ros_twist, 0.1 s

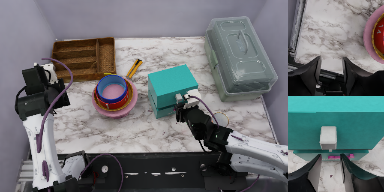R 239 -117 152, 92 27 -28, 29 -96 2, 34. L 218 369 253, 62 18 -77, 27 -96 0, 39. Camera -156 38 956, 48 0 -88, -1 -100 -1

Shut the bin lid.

right_twist: {linear: {x: -0.002, y: -0.001, z: -0.004}, angular: {x: -0.03, y: -0.01, z: 0.01}}
right_gripper: {position: 0.034}
left_twist: {linear: {x: 0.000, y: 0.000, z: 0.000}, angular: {x: 0.00, y: 0.00, z: 0.00}}
left_gripper: {position: 0.039}
